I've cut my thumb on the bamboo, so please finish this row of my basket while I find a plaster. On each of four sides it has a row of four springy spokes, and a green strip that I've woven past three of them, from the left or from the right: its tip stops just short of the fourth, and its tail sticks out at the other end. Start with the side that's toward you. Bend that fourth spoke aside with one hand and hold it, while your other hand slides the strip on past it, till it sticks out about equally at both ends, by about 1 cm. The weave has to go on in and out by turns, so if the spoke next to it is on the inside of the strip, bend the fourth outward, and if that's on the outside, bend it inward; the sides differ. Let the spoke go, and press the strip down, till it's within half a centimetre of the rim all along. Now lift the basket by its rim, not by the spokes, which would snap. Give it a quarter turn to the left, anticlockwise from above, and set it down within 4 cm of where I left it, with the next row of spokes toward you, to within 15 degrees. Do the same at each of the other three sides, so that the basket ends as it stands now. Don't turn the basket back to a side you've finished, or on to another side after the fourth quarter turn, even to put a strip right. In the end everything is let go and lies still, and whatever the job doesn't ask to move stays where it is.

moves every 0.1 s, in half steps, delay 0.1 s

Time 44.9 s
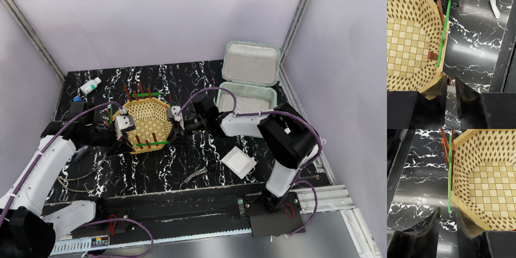C557 R469684354408532476476504597022 L441674341570566528537501407013

hold
hold
R500500502502500500478
R500500502502500500478
R500500502502500500486
hold
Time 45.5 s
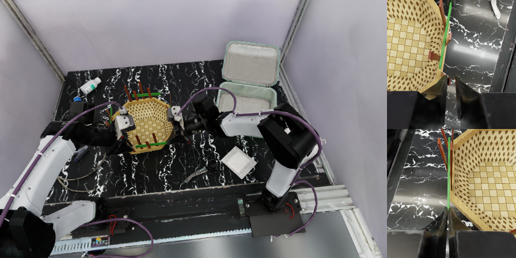C557 R469684354408532476476504597002 L441674341570566528537501407013

hold
hold
R500498502502500496499
R500496502503500490499
R498492502505500480499
R496486501508502471499
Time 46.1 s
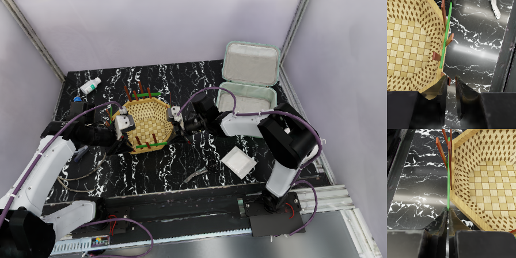C557 R469684354409534476476504597002 L441674341570566528537501407013

R490488501508502471499
R490494499506502470499
R488504497503504478499
R484510496500504484499
R486516496500504488499
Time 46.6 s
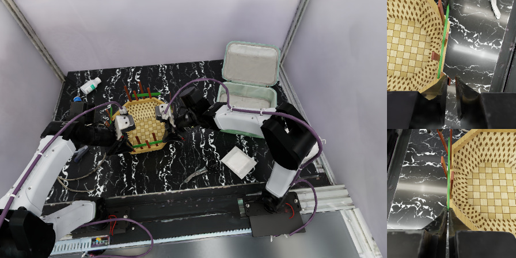C557 R464681353414545477475502597002 L441674341570566528537501407013

R486514498499504490499
R492506503499504494499 L500498500
R496500503499504496499 L499498504
R499500504499504496499 L494496513500502500517
R499500504499504496499 L491494525500502500517
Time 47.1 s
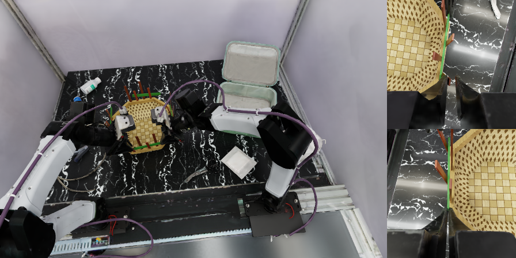C557 R463682353415547477475502597002 L441674341570566528537501407017

R499504504499504496499 L479492524500502500513
R500506502497504496499 L467486518
R500514502497504496499 L459474523
R500522500499502494499 L460466527502506498500
R498528500499502494499 L472452565497502496500
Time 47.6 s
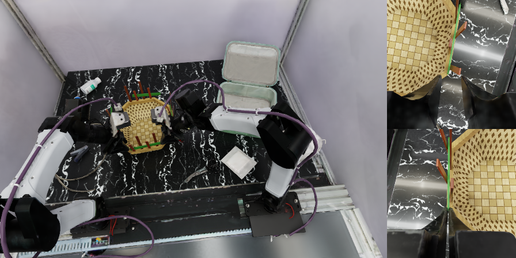C557 R463683353415548478476503597002 L435674345568567530540500408030

R498530498499502494499 L484444595491498493500
R498528498 L491442632483488490500
R498524498 L491448652475480487500
R498522498 L483474653468472486500
R499522496 L478498644462466485500
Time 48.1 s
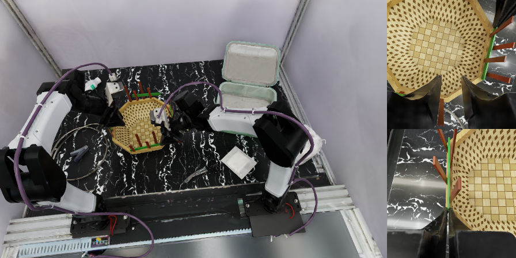C557 R462685353416549478476503597002 L431665372568567529546492411030

R501520496499502494499 L469528619458464483500
R502520496499502494499 L461546604458460483500
R504520497499502494499 L453558583458460485505
R504520497499502494499 L452562573458460485505
R504520497499502494499 L456552561462462485519
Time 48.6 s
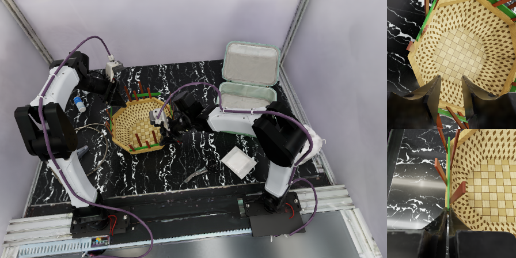C557 R461685353416549478476502597002 L424676393567569527562468429034

R504520497497502494499 L459544549464462485516
R506518497497502494499 L470530532468466486512
R506516497497502496499 L477518523471470488500
R506510497 L488518513479478491500
R506508497 L497524506485486494500
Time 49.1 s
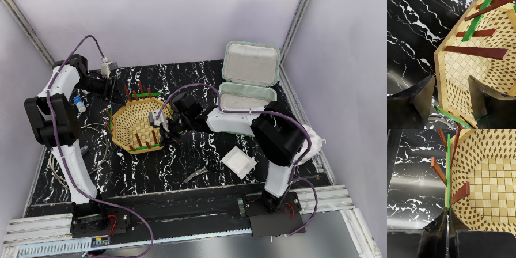C557 R461687353416550478476503597002 L419684399566570528572452449050

R506508499 L502540500491490495500
R506508497 L504560497492494497500
R506508499 L507566495494496497500
R506508499 L508552501
R506508499 L505532509
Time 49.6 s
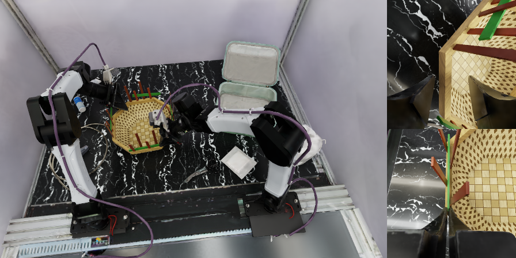C557 R461687353416549478476503597002 L420692397566570526573447456050

R506506497 L501518508
R506508497 L499506510
R506506497 L499504506
R506506499 L500504502
R506506499
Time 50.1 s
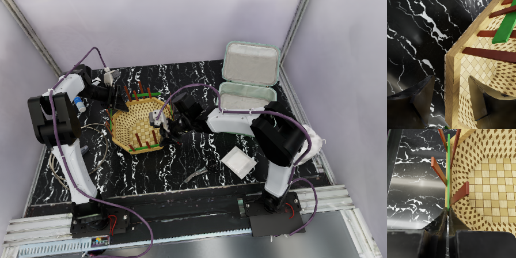C557 R461687353416549478476503597002 L420694398566570528573449455050

R506506497
R506506499 L502504500
R506506499 L502504500
R506506499
R504506499
R504504499
R504504499
R504504499
R504502501
hold
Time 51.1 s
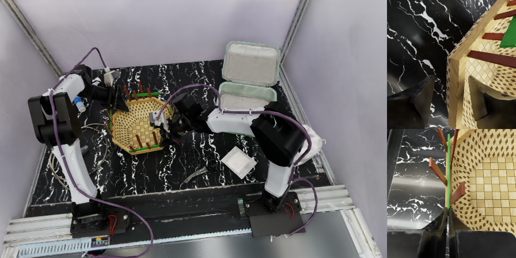C557 R461687352416549477476504597002 L420695398566570528573448455050

hold
hold
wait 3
R500496502502502498521
R500490502502502498521
R501478504502502498518
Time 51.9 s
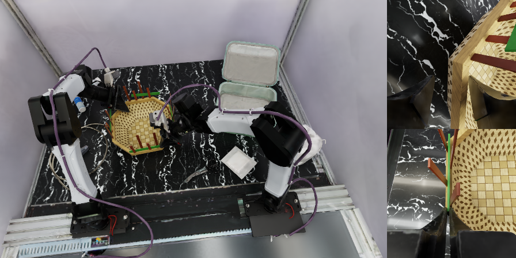C557 R462687351417550476475505597020 L420695398566570528573448456050

R499472510
R512462514 L500498500500502500460
R522450519505506505500 L500498500500502500460
R546440520508518503500 L498498500500500500460
R564438518506530503500 L496498501502500502483
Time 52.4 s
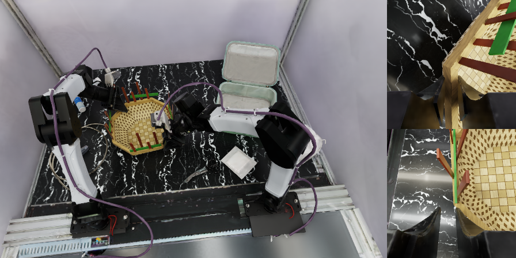C557 R469689351421557478480510597021 L420695398567570527573448456017

R562414522513540508500 L500490500500500498483
R549394524517548512500 L502484498501500496483
R537392529517554512500 L508462497499498492490
R532402530515558512500 L515440494498498488490
R521418529513550512500 L515422494500498488490
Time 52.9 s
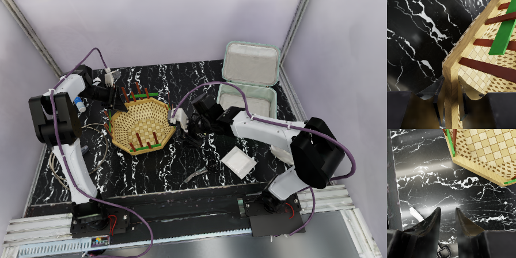C557 R486682351424565503510507599021 L420694399566569528573448455017

R508428529512542514500 L515408490498496486490
R487436525512526516500 L511408477496490485490
R473440519512512520500 L506406470496482485490
R464440514511504524500 L497414459498468486490
R458436513513498526500 L492420451500458488490
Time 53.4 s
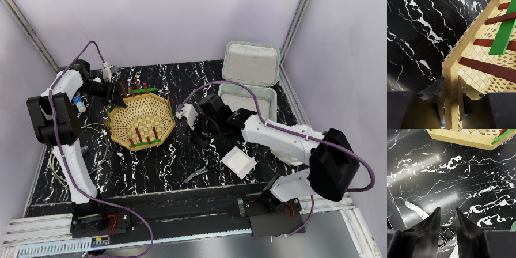C557 R493681353431570517529505595021 L421687399566569530574447458017

R456434513515496528500 L479434441503442488490
R454434512515494528500 L467446445505430493490
R456434513515494528500 L462456449509420495490
R458438515515494526500 L461456455512414498490
R462446515513496522500 L469456460516410498490
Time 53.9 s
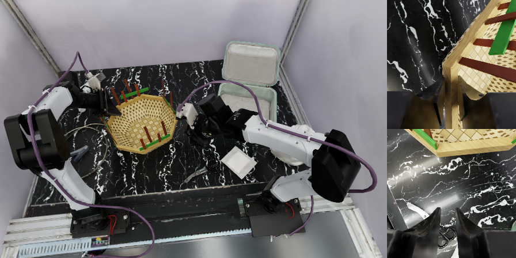C557 R491678353428567518529505596021 L417683383553570548583445489017

R468458514512496518500 L473454462518406498490
R476470513508498513500 L478452465518404498490
R487484510505500507500 L484452468521402497490
R495494505 L498452471521402495490
L506452470523400491490
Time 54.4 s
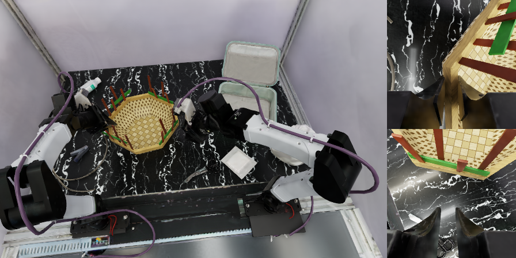C557 R487672355422560520527503596021 L416681369520570569581449529017

R504504502 L507456477524400489490
R504506501 L505456480524400487490
R504506501 L498468488520406486490
R504506501 L491478491518412486490
R504506501 L480494497518426488490
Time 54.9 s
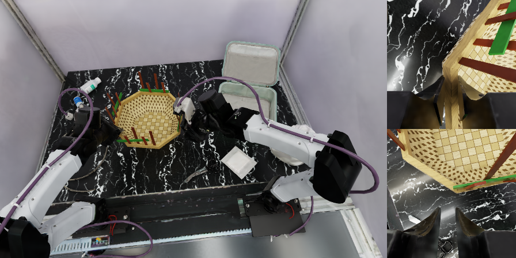C557 R487672355422560520527503596021 L425679360492569572562447558017

R504506501 L473502505521436493490
R504506501 L470510514523452495490
R504506501 L473510523525464495490
R504506501 L478510529527474495490
R504506501 L485506538529478496490
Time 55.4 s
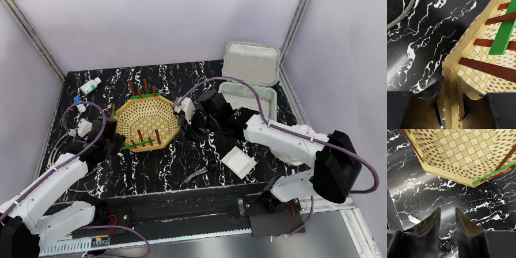C557 R487672355422560520527503596021 L423688355478572565550451571017

R504504499 L489494541531482496490
R502504498 L488484543531484496490
L488482533526486499490
L483488520518488502490
L480496512511488505490
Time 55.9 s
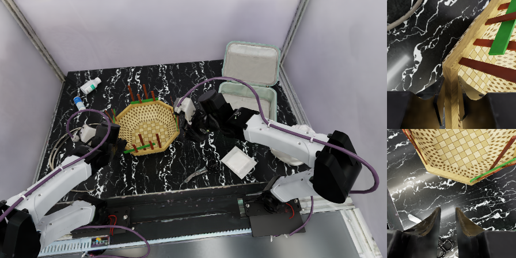C557 R487673355423561520528503596021 L423693356477572565549451572018

L477504503507490509490
L476504501505490509490
L476506499505490509490
L476506501505490509490
L476504501505490509490
L478504501505490509490
L478504501505490509490
L478504501507490509490
L477502503507490509490
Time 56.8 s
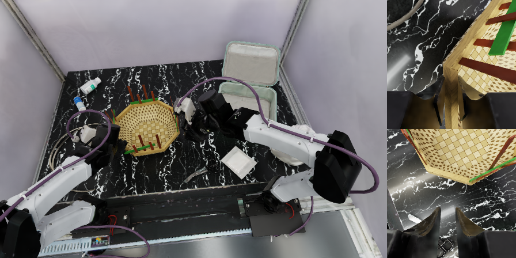C557 R487673355423561520528503596021 L423695355476573564549452573017

L481496506507492507490
L485492508507492507490
L489492507505494505490
L491492505506496503490
L497492506
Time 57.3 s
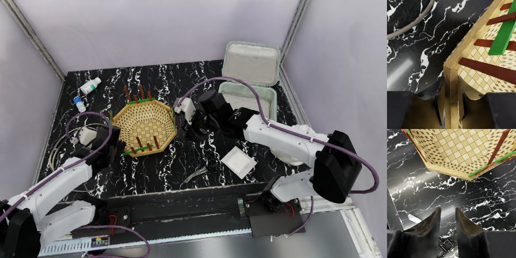C557 R487673355423561520528503596021 L420695355471571564548453574017

L501492506
L503492506
L503492504
L503492504
L503492504
L505494505
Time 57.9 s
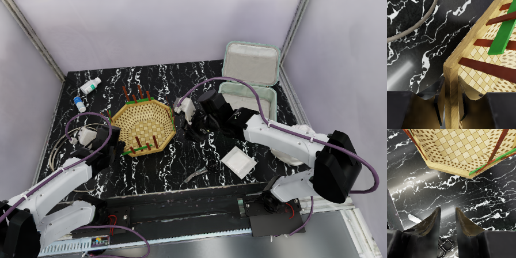C557 R487673355423561520528503596021 L419695355470570565548453574017

L505494505
L507494505
L505496505
L507496505501502496534
L507496505501502496534
L508496503501502496531
L505508493494502499500
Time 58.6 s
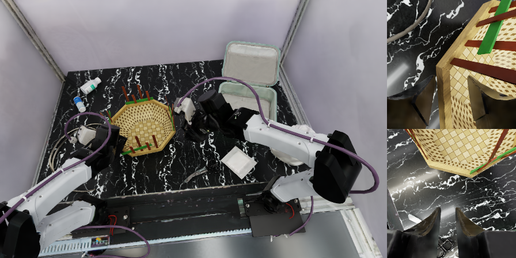C557 R487673355423561520528503596021 L420693357471567568547448571050

L502514488490502501500
L502514488490502501500
L500512488490502503500
L492496483492502503500
L486480480494502503500
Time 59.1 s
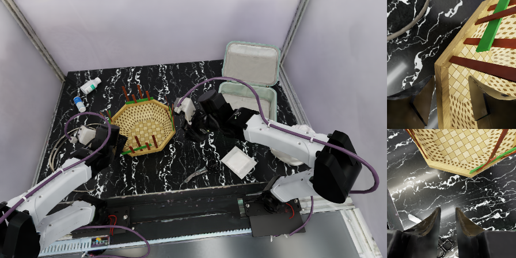C557 R487673355423561520528503596021 L420693356472569567547449572050

L481454473
L478434469
L476444453499514508500
L478468435500526514500
L490496420507556527500
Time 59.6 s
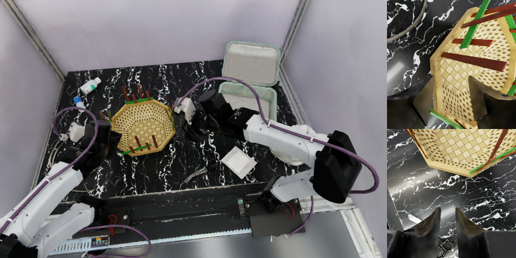C557 R487673355423561520528503596021 L418680352475565571549445568050

L505510416514582536500
L519530430516602546482
L533532450518612551482
R500500500500498500500 L544534471519622553477
R498500502 L553534482524630551489
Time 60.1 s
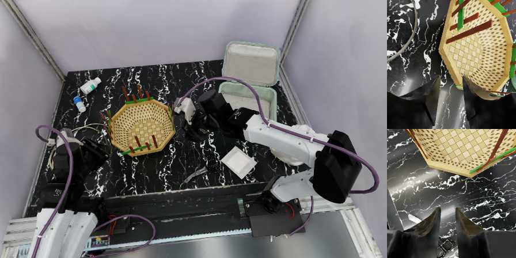C557 R487673355423561520528503596021 L416678341498551586581450531030

R496498503500490498500 L553524493534636549492
R493494505500484498500 L556514501543644546500
R489486511501476496500 L552510507549646543500
R486476518501474496500 L541504507555644541500
R472472517501470496507 L531486508565642541500
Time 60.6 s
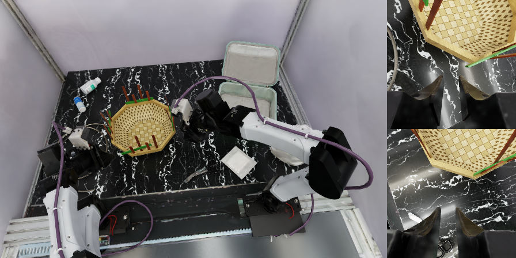C557 R485673355423563514520503598021 L420686339545550574589465469023

R462476511499468496507 L523480509572644539500
R431482487499468494507 L526484503568636535500
R405482468499470494500 L531492498561632528500
R403484457499476496500 L539490495552614519500
R413488457498484498500 L549486494545598510500
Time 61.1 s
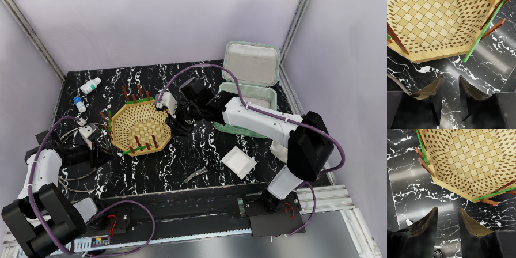C557 R469670355424565499502503600029 L420686342570549552563490423023

R448492479 L555484493536580501500
R470494494 L558482489525558493500
R486492502500506498500 L542480483515530490500
R494490503 L530480486509514489500
R497488506 L522482489504506486500
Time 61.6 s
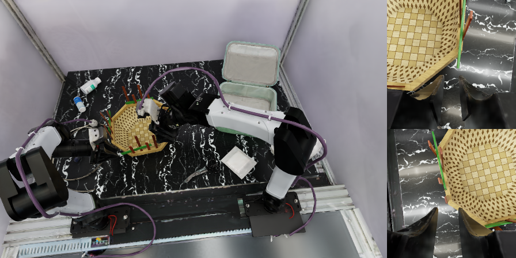C557 R462670351425566497499504600029 L425686342583547531532505405023

R497488506 L521484491502502486500
R498488504 L521484491500502486500
R498490504 L519484492498500486500
R500492502 L519488492498500488500
L513492494497500490500
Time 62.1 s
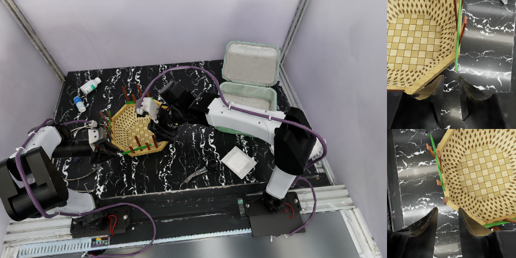C557 R462669352424565498501503600029 L426685341585544530531505405023

L509496495499500494500
L504500497
L501502496
L500504498
L501506496
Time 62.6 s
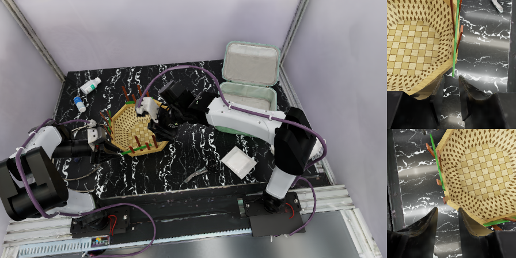C557 R462669352425566498501503600029 L427684341586541530531504405023

L498506498
L498506498
L498506498
L500506498
L498504498
L498504500
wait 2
R494500499 L500502502500502502500
R486500498 L502504502498504502500
R478498495 L506506503498508504500
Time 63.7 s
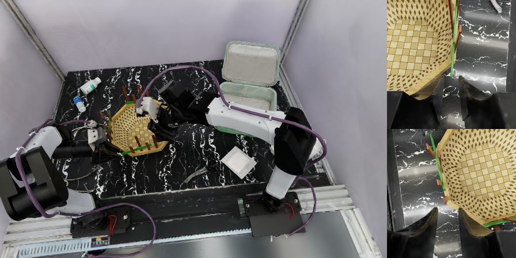C557 R462669352425566498501503600029 L427684340586541530531503405023

R472498494 L508508503498512504500
R478498497500502500483 L507506505499512506500
R486498502500502500483 L503504506499510506500
R492500517500502500487 L499498508503508506500
R494502530 L495496509505506507500
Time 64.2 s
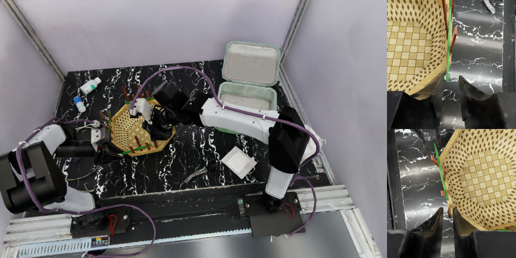C557 R457669351425566498500503600013 L430686340588541524527498404023

R493506539 L493496509505504509500
R496510548 L493494509505504509500
R501510542 L493494509505504509500
R503506537 L493494507503502506500
R507502523 L496498503
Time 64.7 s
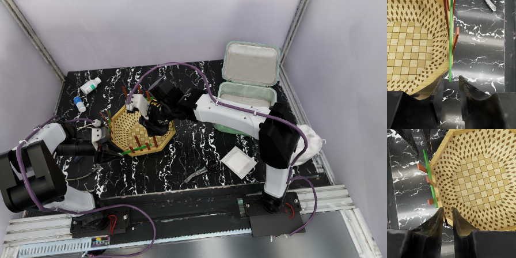C557 R454670356425566499501504600013 L429685341587543523525501403023

R508500513
R509500509
R509500509
R509500509
R509500509
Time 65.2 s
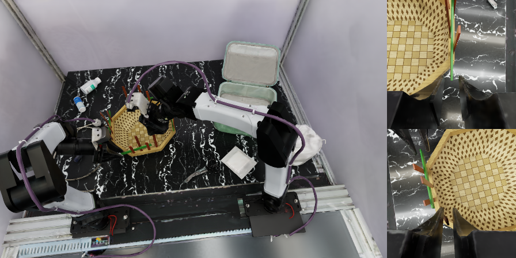C557 R454670357425566498500504600013 L429686341587544523525501403023

R509502509
R505500505
hold
hold
hold
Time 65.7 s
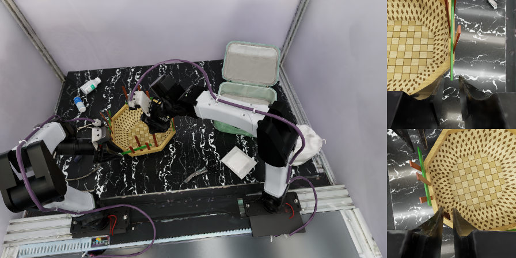C557 R455670358425566497500504600013 L429686341587544523525501403023

L500498500502500500478
L500498500502500500478
L500498500500500500486
hold
hold
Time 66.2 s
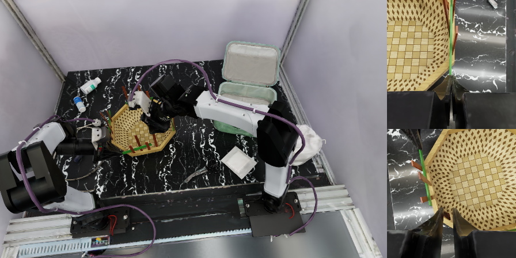C557 R455670358425566497500504600013 L429685341587544523525502403002

hold
L500496500497500506499
L500494502497500512499
L501486504493500523499
L501482506491500535499
L505484509490498535499
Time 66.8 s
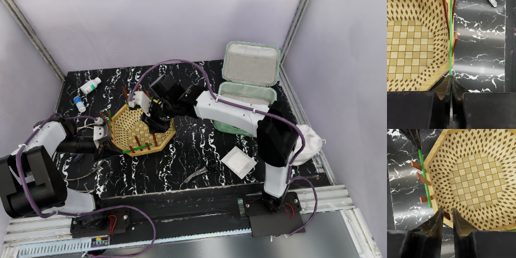C557 R455670358425566497500504600013 L430683341584551521522503403002

L509492511490494531499
L513504512489492521499
L516510514490490513499
L514508516495492507499
L510508515497492506499
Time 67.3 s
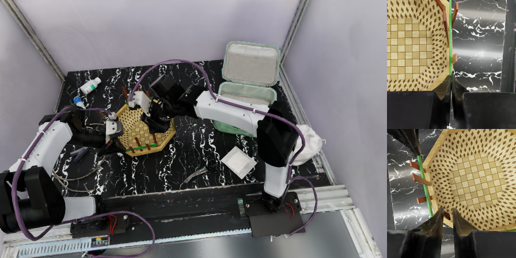C557 R455670358425566497500504600013 L434681342577561518522501402002

R502500498 L502508512499494504499
R503500494 L499508510499494504499
R510496483500502500517 L497508508
R518494470500502500517 L497508508
R536494474500502500513 L497512506
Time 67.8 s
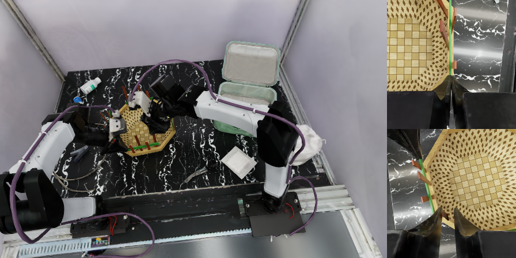C557 R456671358425567497500505600029 L435681342576563518524499403002

R547486482 L497514506
R570486491503500506500 L498522504
R595494500503500508500 L498530500501500504499
R611504500503500510500 L498538498
R611502500504498515500 L498538498501500506499
